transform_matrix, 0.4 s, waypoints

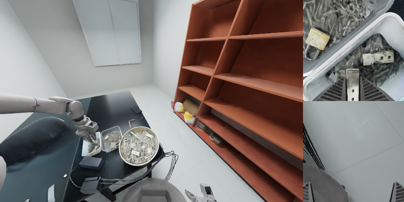R 203 -283 -177, 50 -2 -87, 0 -100 2, 119. L 434 483 50, 0 0 -100, -99 17 0, 18. Base. Camera 48 23 675, 84 1 -54, 1 -100 0
right matrix: 0.867 -0.003 0.498 0.203 0.007 -1.000 -0.018 -0.283 0.498 0.019 -0.867 -0.177; gripper: 0.119
left matrix: -0.168 -0.986 -0.002 0.434 -0.986 0.168 -0.001 0.483 0.001 0.002 -1.000 0.050; gripper: 0.018
base: 0.000 0.000 0.000

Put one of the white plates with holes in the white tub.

left gripper: 0.030
